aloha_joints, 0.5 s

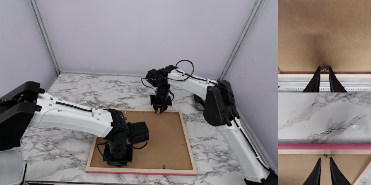R joints 38 146 133 -77 -1 38, 389 -96 37, 2 1 -100, 0 -100 -1, 21. L joints -70 110 73 -54 1 -71, 112 80 28, 0 1 -100, 1 -100 -1, 21. Camera -167 24 640, 76 -2 -65, 1 -100 4
[-1.218, 1.927, 1.278, -0.946, 0.015, -1.236, 0.23, 0.666, 2.549, 2.330, -1.342, -0.010, 0.656, 0.22]

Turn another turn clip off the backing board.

[-1.220, 1.932, 1.273, -0.935, 0.015, -1.238, 0.22, 0.665, 2.588, 2.354, -1.351, -0.012, 0.648, 0.21]
